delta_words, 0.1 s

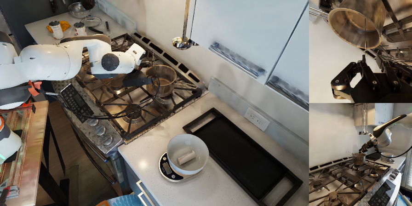R -34 729 919, 38 60 70, -91 35 20, 36. Camera 940, 1 74 67, 100 -1 0

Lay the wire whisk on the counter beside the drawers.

R right 15 up 1 away 17 tipaway 2 ccw 1 tipright 2 close 1
